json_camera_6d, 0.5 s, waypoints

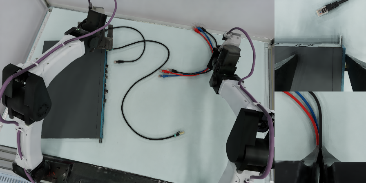R 352 -151 796, 28 -61 74, 95 28 -14, 5. L -183 -225 804, -12 -40 91, 99 3 14, 88. Camera 752, -1 -30 -95
{"right": {"position": [0.352, -0.151, 0.796], "rotation": [0.121, -0.746, -0.655, 0.952, 0.275, -0.137], "gripper": 0.005}, "left": {"position": [-0.183, -0.225, 0.804], "rotation": [0.086, -0.918, -0.387, 0.989, 0.032, 0.143], "gripper": 0.088}}

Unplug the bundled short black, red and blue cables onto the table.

{"right": {"position": [0.348, -0.159, 0.785], "rotation": [0.129, -0.716, -0.686, 0.959, 0.266, -0.097], "gripper": 0.000}, "left": {"position": [-0.199, -0.205, 0.821], "rotation": [0.088, -0.933, -0.350, 0.986, 0.033, 0.161], "gripper": 0.088}}
